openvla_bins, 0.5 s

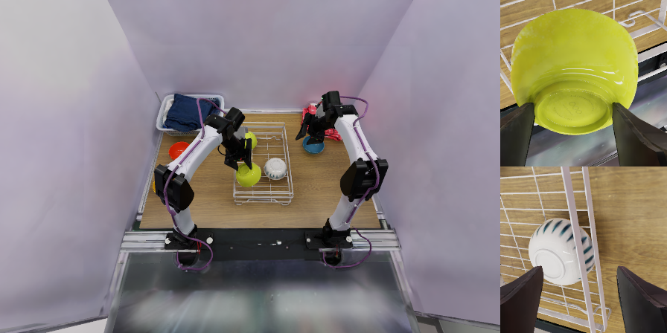R 241 -125 936, -36 11 93, 90 31 31, 56. L -26 -2 857, 40 45 80, 91 -11 -39, 58. Camera 952, 1 -49 -87

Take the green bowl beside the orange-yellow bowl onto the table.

105 139 97 133 63 159 167 121 120 126 133 170 70 50
